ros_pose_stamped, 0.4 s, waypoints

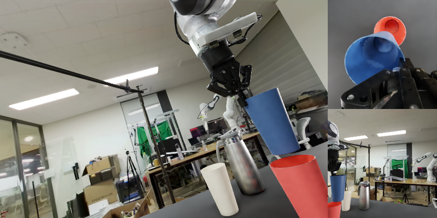R 426 174 311, 2 -13 -99, 0 99 -13, 3. Camera 18 389 272, 98 -4 21, 3 -95 -32
pose: {position: {x: 0.4264, y: 0.1737, z: 0.3108}, orientation: {x: -0.003, y: 0.998, z: -0.067, w: 0.008}}
gripper: {position: 0.0029}

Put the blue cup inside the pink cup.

pose: {position: {x: 0.4060, y: 0.1855, z: 0.3186}, orientation: {x: 0.001, y: 0.998, z: -0.059, w: -0.001}}
gripper: {position: 0.0003}
